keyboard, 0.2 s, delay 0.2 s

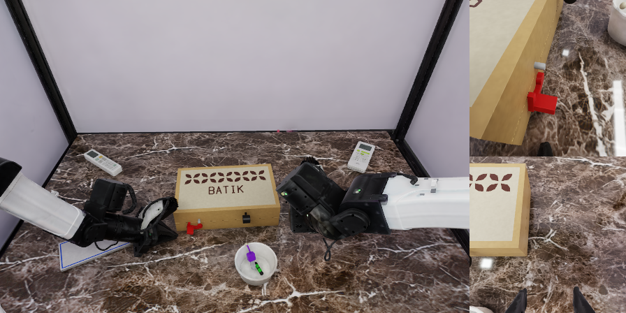R 149 536 450, -3 70 71, 100 -1 4, 38. L -159 650 467, 78 58 25, 31 -1 -95, 0. Camera 663, -1 65 76, 100 1 0

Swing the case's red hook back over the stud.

R> a1 x1
